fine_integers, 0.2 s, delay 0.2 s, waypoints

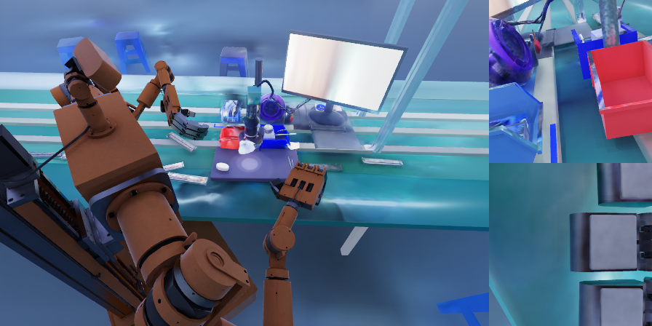R 516 -194 48, 4 3 -100, -90 44 -2, 7, tips -137 -58 125, -117 -78 113, -83 -95 111, -63 -121 99. L 405 428 102, 93 2 -37, 14 -94 31, 121, tips -131 38 143, -217 178 106, -191 209 105, -162 233 93. Camera 9 -557 845, 40 56 -72, 82 -58 0
51588,-19427,4774,-16350,26281,54,742,-13733,-5824,12459,-11706,-7835,11278,-8291,-9518,11065,-6302,-12098,9902,40491,42752,10210,24230,4424,16418,12100,-13147,3764,14312,-21704,17837,10600,-19121,20861,10502,-16154,23293,9324

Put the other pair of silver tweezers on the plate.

55391,-12318,5774,-15732,26783,95,599,-13655,-5753,12562,-11715,-7845,11292,-8249,-9477,11038,-6283,-12078,9887,40479,42752,10194,24234,4424,16414,12100,-13145,3748,14319,-21702,17836,10605,-19111,20854,10514,-16096,23245,9386
